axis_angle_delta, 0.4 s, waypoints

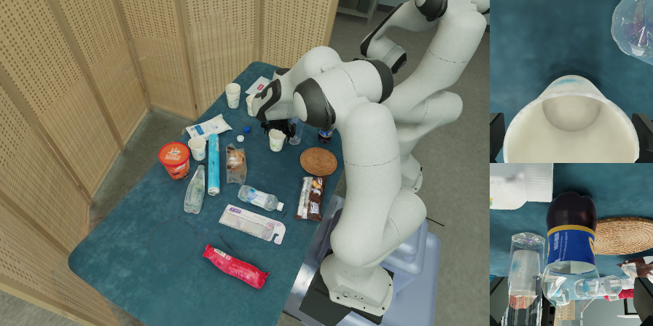R 238 -382 125, 32 75 -57, -92 39 0, 85. L 443 -154 61, 1 0 -100, -100 -8 -1, 85. Camera 106 699 997, 32 -55 -78, -86 -50 0

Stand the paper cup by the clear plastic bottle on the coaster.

right position: 0.0 0.0 0.0
left position: -0.1 0.2 0.1; rotation: 0.05 0.05 -1.00 0.4; gripper: 6.8
